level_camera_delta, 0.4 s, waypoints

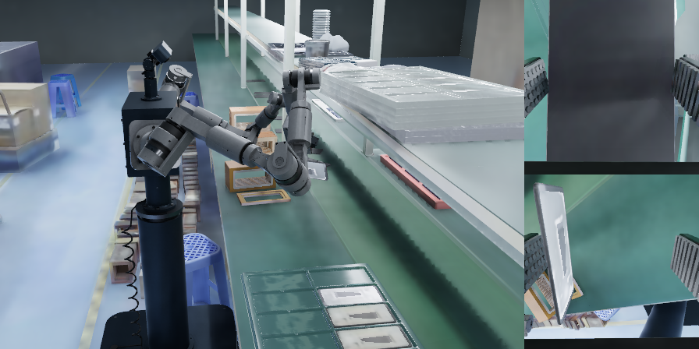R 125 507 1483, 19 86 47, -33 51 -80, 79. L 140 560 1603, 10 46 -88, -18 -86 -47, 78. Camera 829, 0 34 94, 100 0 0

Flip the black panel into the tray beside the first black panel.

R503500508500500500459 L500500500500500500495
